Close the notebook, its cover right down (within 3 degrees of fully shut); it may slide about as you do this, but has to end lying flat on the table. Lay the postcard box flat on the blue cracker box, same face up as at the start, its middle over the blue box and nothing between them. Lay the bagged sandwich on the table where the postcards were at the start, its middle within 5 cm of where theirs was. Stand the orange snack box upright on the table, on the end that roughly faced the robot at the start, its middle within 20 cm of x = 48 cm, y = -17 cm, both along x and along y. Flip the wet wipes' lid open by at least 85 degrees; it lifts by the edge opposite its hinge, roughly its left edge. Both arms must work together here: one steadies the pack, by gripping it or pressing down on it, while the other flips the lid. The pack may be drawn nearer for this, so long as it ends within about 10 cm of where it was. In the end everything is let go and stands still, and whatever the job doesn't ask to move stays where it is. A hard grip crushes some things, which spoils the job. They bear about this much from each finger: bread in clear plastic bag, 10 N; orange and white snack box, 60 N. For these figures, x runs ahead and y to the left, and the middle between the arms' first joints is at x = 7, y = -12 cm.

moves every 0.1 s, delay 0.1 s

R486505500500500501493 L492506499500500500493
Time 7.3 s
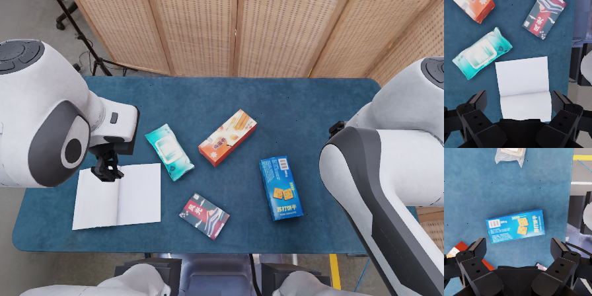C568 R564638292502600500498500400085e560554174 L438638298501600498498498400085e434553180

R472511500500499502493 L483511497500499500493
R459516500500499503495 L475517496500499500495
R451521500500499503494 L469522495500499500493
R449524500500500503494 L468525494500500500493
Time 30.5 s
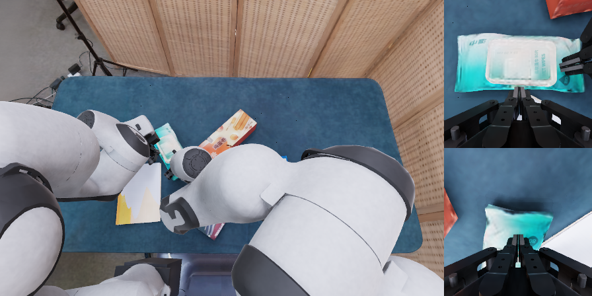C568 R459704315470591529430500428001e524565251 L439700325525595517555501416001e435551248

R501507499 L501483496510503482499
R501507499 L498497494507502487499
R501507499 L495510494505502492499
R501507499 L503511498502502495499
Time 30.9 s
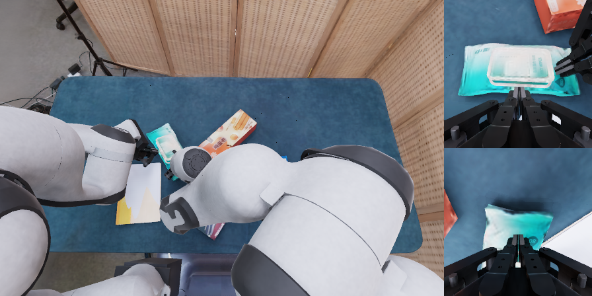C568 R459705315470591529430500428001e524566251 L439697325539589525554500416001e433550246

R501507499 L512509502500502497499
R501507499 L519498508502501494499
R501507499 L522488512505501491499
R501507499 L524482513506501488499
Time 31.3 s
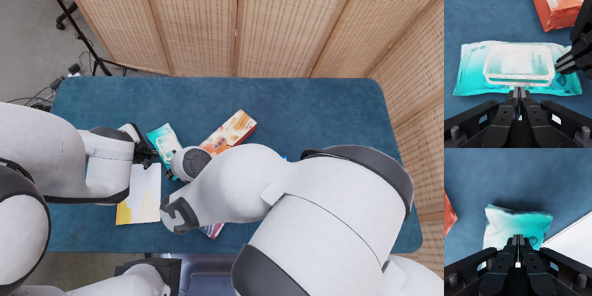C568 R459705315470591529430500428001e524566251 L440700325542587527554501416001e431551249

R501507499 L523478513507501487499
R501506499 L523477513507501488499
R501506499 L522476514506501490499
R501506499 L523479513504501493499
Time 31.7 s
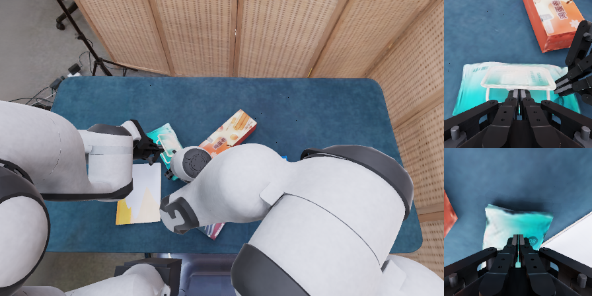C568 R459705315470591529430500428001e524566251 L446696328550580532553500415001e431551248

R501506499 L522483512503501495499
R501506499 L521486510502501497499
R501506499 L518489506
R501506499 L516491505
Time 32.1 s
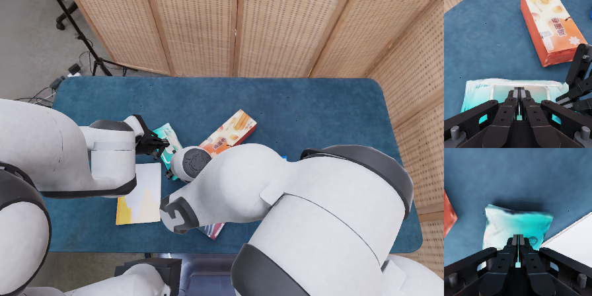C568 R459705315470591529430500428001e524566251 L450693332553578534553501415001e432551248

R501506499 L514493504
R501506499 L513494505
R501506499 L513496505
R501506499 L513497506
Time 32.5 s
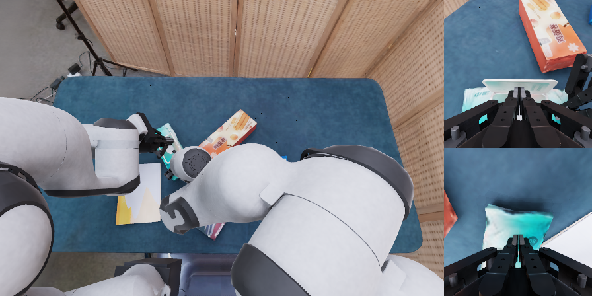C568 R459705315470591529430500428001e524566251 L453692333554577534552501415001e433551248

R501506499 L512498505
R501506499 L509499504
R501506499 L506500503
R501506499 L504500502
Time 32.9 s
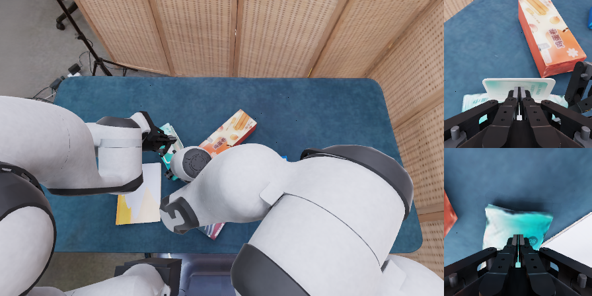C568 R459705315470591529430500428001e524566251 L455692334555576534552501414001e433551248

R501506499 L504500502
R501506499 L503500501
R501506499 L502500501
R501506499
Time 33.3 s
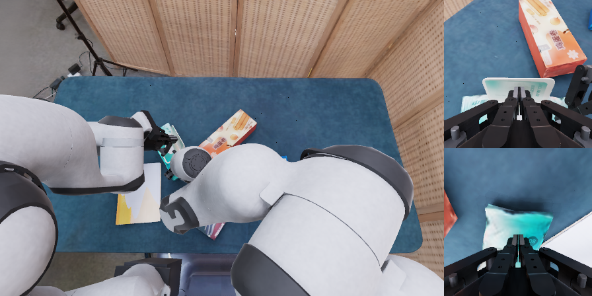C568 R459705315470591529430500428001e524566251 L456692335555577534552500415001e433551248

R501506499
R501506499
R501506499
R501506499
R501506499
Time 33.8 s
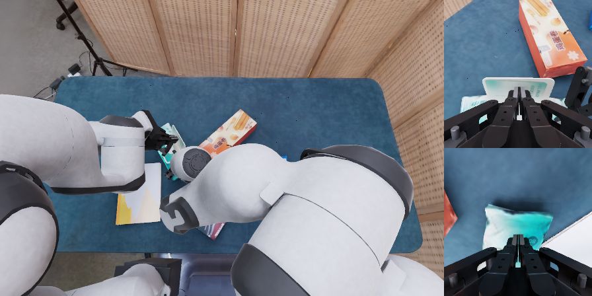C568 R459705315470591529430500428001e524566251 L457692335555577534553500415001e434551248

R501506499
R501506499
R501506499
R501506499
R502500498 L492493494
R503494497 L483486488
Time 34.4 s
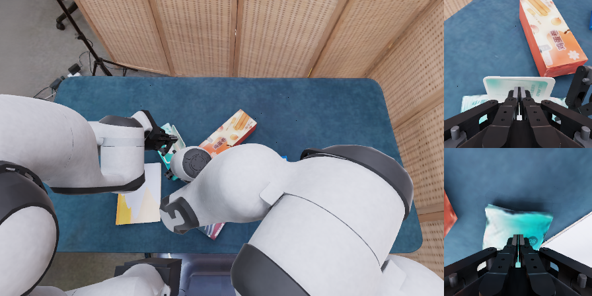C568 R459705315470591529430500428001e524566251 L456692335554577534553500415001e434551248

R504489496 L475475483498500503499
R504485496 L471465477496500505499
R505483495 L476463475496500505499
R507476494 L483457475494502509499
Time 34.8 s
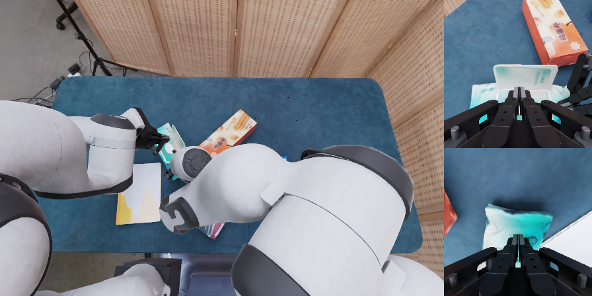C568 R459704315470591529430500428001e524565251 L449688334550580532552501415001e434549243

R508470492 L488454475492504512499
R514461487 L501460483491509514514
R519455482 L512466491492513513500
R525451477 L522478497492516512500
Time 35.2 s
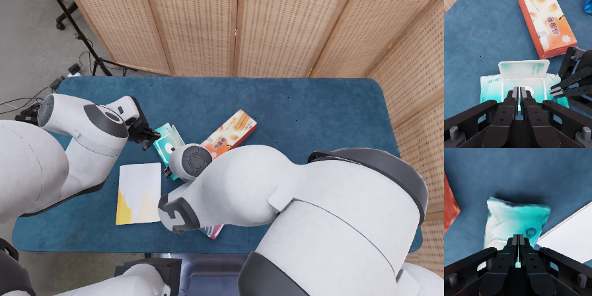C568 R458700316469591529430499428001e526563248 L445677332541588523546501411008e437546232

R530449474 L526486504492517511494
R534456477496499500499 L527491509491518510493
R534465482496499501499 L519496507492513506500
R537472488495499503499 L519499509492513505500
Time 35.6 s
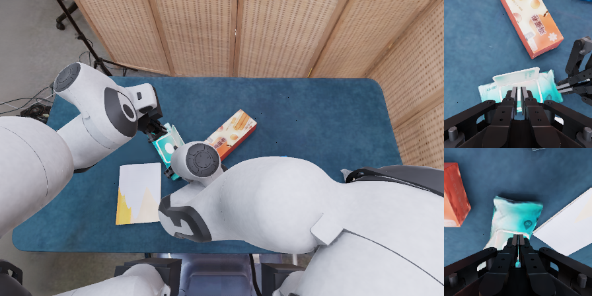C568 R462689312468590528430498429001e533556242 L452671333532594511530501405008e439546230

R536478492496498502499 L512502505493509503500
R538486497495498503514 L516502507491512504500
R531490497495497503500 L513502504493509503500
R534494500494497505500 L518500507492512504500
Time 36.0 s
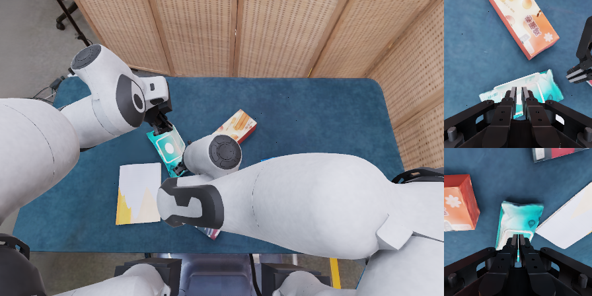C568 R470684312463590525429490430008e544552241 L456671336527596503519498402008e438547235

R536497504492497507496 L522500510490514505505
R538498508491497510493 L526500512488518506505
R538498512490497512500 L529500516487519505505
R537498513490498513500 L529501518486520505500
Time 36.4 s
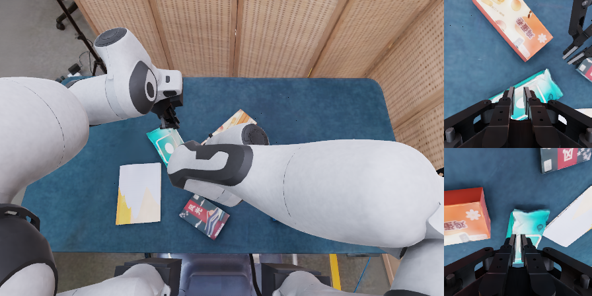C568 R478684313457588519429480432008e550551241 L461670338522597494506492400013e437548240

R535499512490498513507 L528503519486520504505
R534500511490498513507 L527505520485519504500
R533501510490497513507 L527507520485519503500
R534503510489497513500 L527509520484519503500
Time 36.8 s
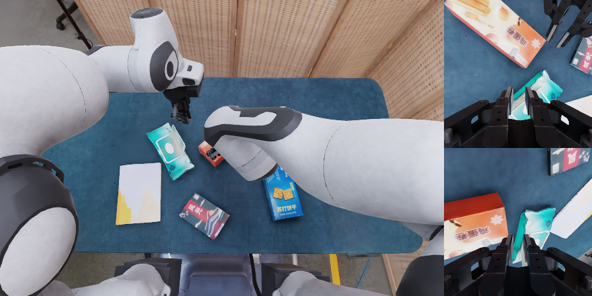C568 R490684319446583510432464436015e557551243 L470670343513597480486481403018e437553253

R535505510489497513506 L528511520484520502505
R535507510488497513500 L528513521483520501505
R535509510488496513506 L527517522483520499505
R534510510488496513500 L527520523482520499500
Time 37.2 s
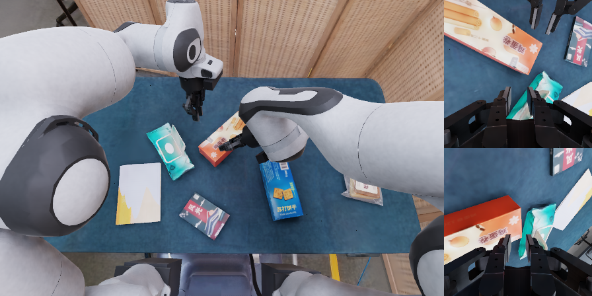C568 R502685325434575502438447443022e566554248 L479674348503593463468466412023e440565269

R533511510488496513505 L525525523483520498505
R529511508488497512500 L523526522484518497500
R523509505490497510500 L519522519486514497500
R517509502491497508500 L514519517488511497500
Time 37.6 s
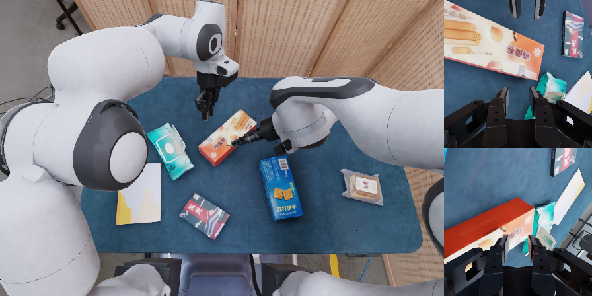C568 R512688330425566495445434448027e575559255 L487682353494587450453454425028e445581283

R512507499492496506500 L509514515490509497500
R510505497493496505500 L506510514492508497500
R509503496494496504500 L504506512493506497500
R509502495494496503500 L503503510494505497500
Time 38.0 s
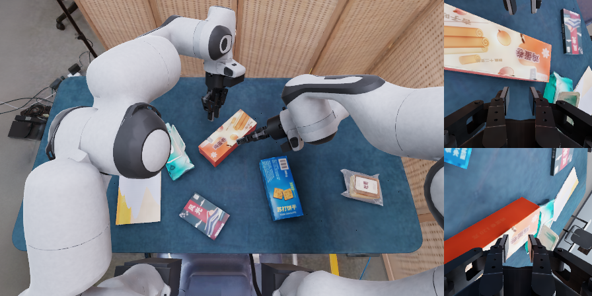C568 R516691332421561492450428452027e581564260 L491689356491582444446448433028e450595291

R509501494495496502500 L502502508495505498500
R509501494495496502500 L501501507495505498500
R509501493495496502500 L501501506496505498500
R509501493495496501500 L501501506496505498500
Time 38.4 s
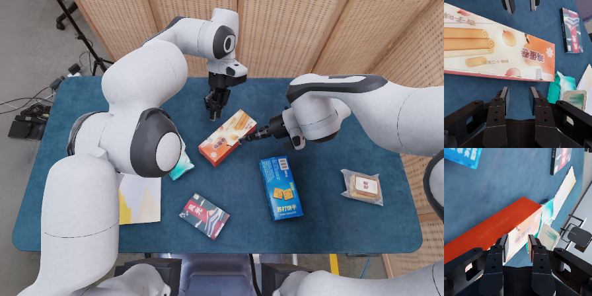C568 R517692333419558491452426453027e583567262 L492691357490580441444447437028e452602293

R507500492496496501500 L499499505496504498500
R506499491496496500500 L498497505497503498500
R504498490496496500500 L496495504498502498500
R504497490497496500500 L495493503498502498500
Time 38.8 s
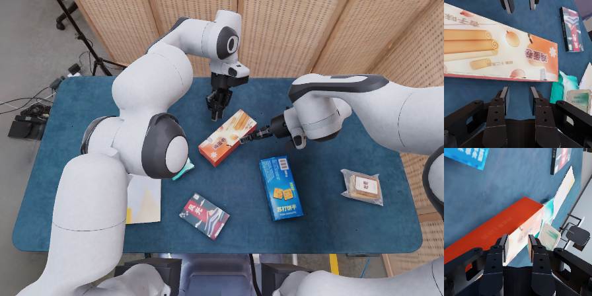C568 R518693334418557490453424455027e585568263 L494694358489579440442445439028e455608294

R504497490497496500500 L494492502498502498500
R504497490497496500500 L495491501498502499500
R504497492498497499500 L496493501
R503497494 L498497501
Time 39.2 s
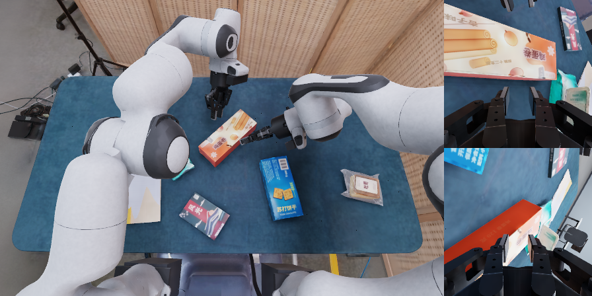C568 R519693333418556487454423455027e585568263 L493692358489578439441445440028e455610294

R502497496
R501497497
R501497498
R501498498
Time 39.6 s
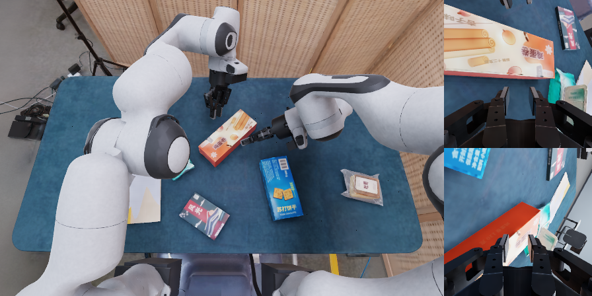C568 R519692332418556486455423455027e585568263 L492692359489578438441445441028e455611294

R501499498
R500501497
R500502497 L499498500
R499502497
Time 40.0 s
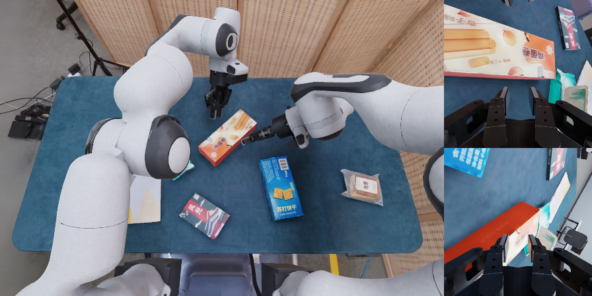C568 R520692332419557486454423455027e585568262 L493692359489578438440445441028e456611294

R499502499
hold
hold
hold
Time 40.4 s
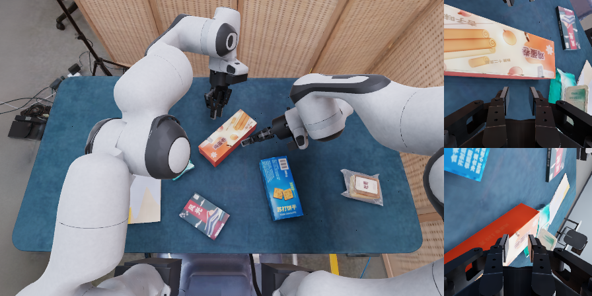C568 R519692331419557486454423455027e584568262 L493692359489578439440445441028e456611294

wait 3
R500510503 L501508499
R499519504 L503518498
R497528505 L504527497
R495535507 L505536496
R493536508 L507538497
R493535511 L508537497
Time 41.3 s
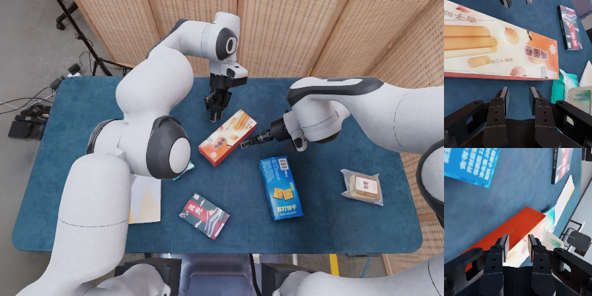C568 R520696331420558486452424456027e584569264 L493695358489577438441444442028e456613295

R493529512 L508530498
R494524513 L508524498
R494517513 L507517498
R494512513 L507512498
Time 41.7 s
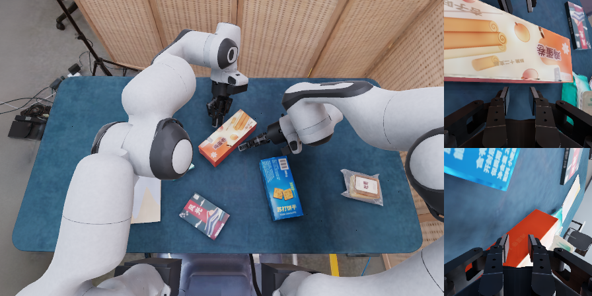C568 R518704332420558485453423457027e585574269 L494704356489577437440444443028e456616295

R494509513 L507509498
R494508512 L508507497
R495508511 L508506497
R495508510 L508505496
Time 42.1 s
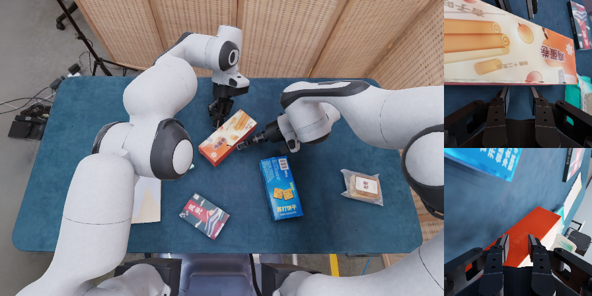C568 R517704333420558486453423456027e585576270 L495705355489577437440444443028e457616295

R495508510 L507504496
R495509510 L507504496
R495509510 L508504495
R495509510 L508504495
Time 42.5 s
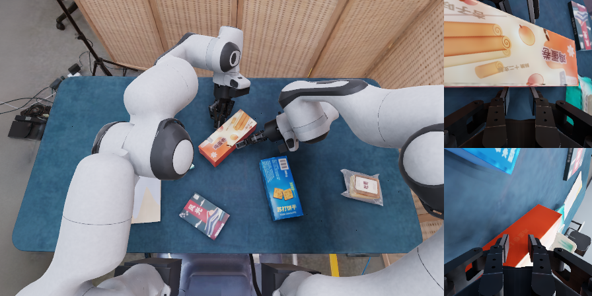C568 R516704334420558486453424455027e585576271 L496705355488577437440444443028e457615295

R496508510 L508504495
R496508509 L507504496
R496508509 L507504496
R496508509 L507504496
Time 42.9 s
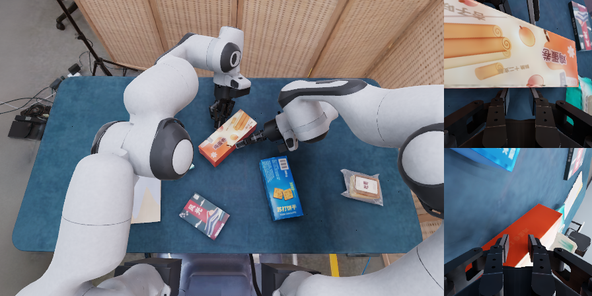C568 R515705334420558485453424455027e585577271 L496705355488577438440444443028e457614295

R496508509 L507504496
R497508508 L507504496
R497502508 L507499496
R497496508 L506495496
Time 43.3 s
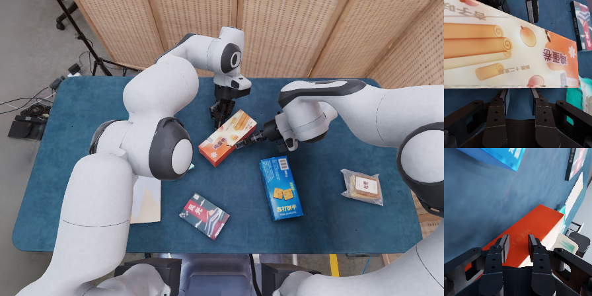C568 R515706335420557485454424455027e585577272 L496706355488578439441445441028e457613294

R497482507 L506483496
R497470507 L506471496
R496473507 L506474495
R496477505 L505482493497500498500
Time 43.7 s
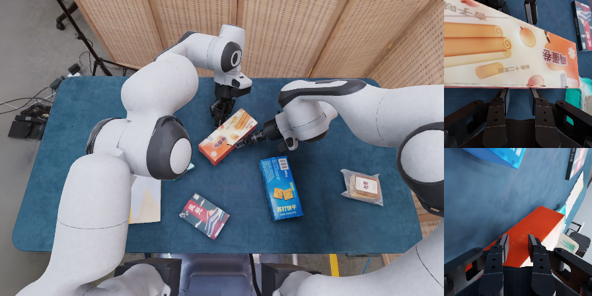C568 R516705335420558485454424455027e585578272 L496704355488579440441446440028e456611294

R496481503 L505489490496500498500
R496485502 L504495488495500498500
R497486501 L504496488495500499500
R497485502 L504496488495500498500
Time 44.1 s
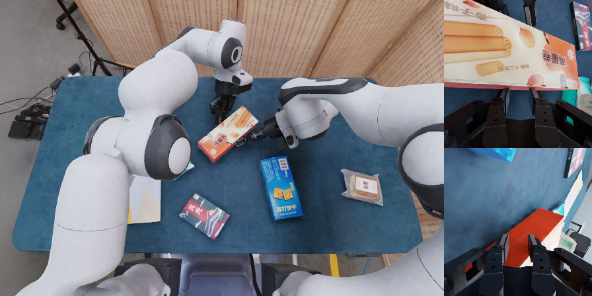C568 R515703336420558485453424454027e584576271 L497700357488580442441447439028e456609294

R497485503 L505495489495500498500
R497485503 L505495489496500498500
R497485503 L505495490496500498500
R497485503 L505495490496500498500
R497485503 L505494490495500498500
